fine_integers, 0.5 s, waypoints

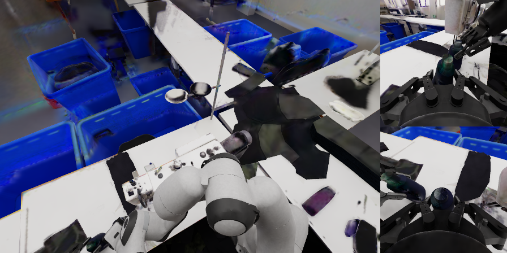R 352 288 89, 56 31 -76, 48 -88 -1, 61. L 333 417 90, 50 -71 -50, -82 -57 0, 55. Camera 149 0 1004, 52 -27 -81, -46 -89 0
35163,28805,8940,-27101,-6925,-9868,6069,33265,41745,9037,21075,-10965,12217,5534

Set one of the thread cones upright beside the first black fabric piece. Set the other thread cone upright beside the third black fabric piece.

35087,28607,9242,-27093,-6958,-9931,2066,33493,41698,9234,20967,-10896,12367,1546
